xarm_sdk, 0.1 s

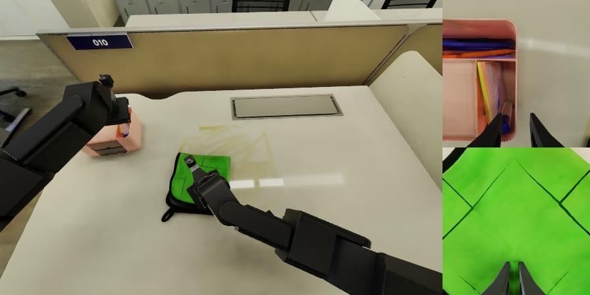R 383 87 32, 35 25 -90, 60 -80 1, 9. L 572 350 140, 33 7 -94, 20 -98 0, 25. Base. Camera 217 24 581, 50 0 -87, 0 -100 0
right.set_servo_cartesian([382.7, 87.2, 31.8, 179.6, -25.6, 37.0])
right.set_gripper_position(74)
left.set_servo_cartesian([572.3, 350.4, 139.6, -179.7, -19.5, 11.2])
left.set_gripper_position(213)
base.move(0.0, 0.0, 0.0)

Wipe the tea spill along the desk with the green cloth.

right.set_servo_cartesian([346.1, 84.9, 31.6, 179.6, -25.6, 37.0])
right.set_gripper_position(0)
left.set_servo_cartesian([572.5, 350.6, 139.8, -179.7, -19.5, 11.1])
left.set_gripper_position(219)
base.move(-0.1, 0.0, 0.0)
